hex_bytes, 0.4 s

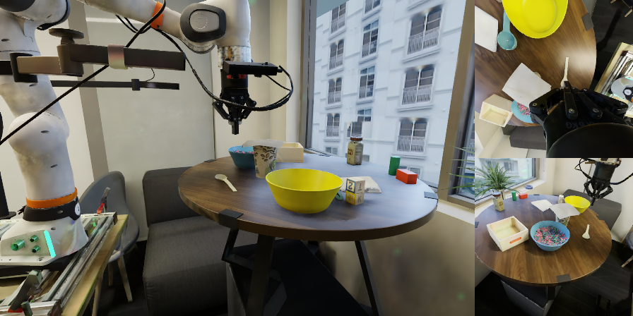R -6 78 724, 1 100 2, -91 2 -41, 0. Camera 243, 0 22 98, 100 1 0

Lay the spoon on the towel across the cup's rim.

7EE86996E7F2779838984
